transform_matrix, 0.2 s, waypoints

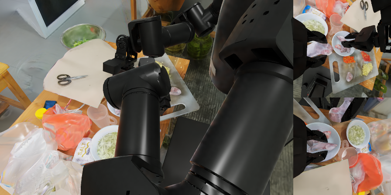R 384 92 46, 4 41 -91, 100 -10 0, 35. L 271 148 95, 29 -26 -92, -85 -51 -12, 46. Camera 115 524 715, 21 -58 -78, -94 -34 0
right matrix: 0.088 0.995 0.039 0.384 0.909 -0.096 0.407 0.092 0.409 0.000 -0.913 0.046; gripper: 0.035
left matrix: 0.441 -0.851 0.286 0.271 -0.817 -0.512 -0.265 0.148 0.372 -0.117 -0.921 0.095; gripper: 0.046

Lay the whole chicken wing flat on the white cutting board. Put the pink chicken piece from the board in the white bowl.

right matrix: 0.089 0.995 0.039 0.385 0.909 -0.097 0.406 0.092 0.408 -0.001 -0.913 0.048; gripper: 0.037
left matrix: 0.441 -0.851 0.286 0.271 -0.818 -0.512 -0.263 0.148 0.371 -0.118 -0.921 0.095; gripper: 0.036
